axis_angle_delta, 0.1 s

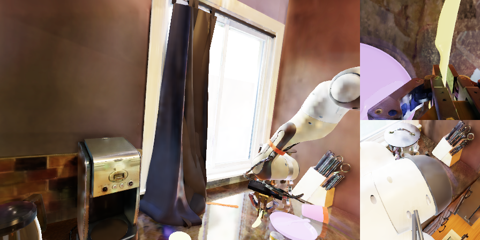R 482 -163 41, 2 1 -100, 93 37 2, 15. Camera 50 619 538, 84 -54 -10, -54 -84 8

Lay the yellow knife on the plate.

position: -0.3 0.2 2.2; rotation: -0.54 0.84 0.06 0.9; gripper: 0.0
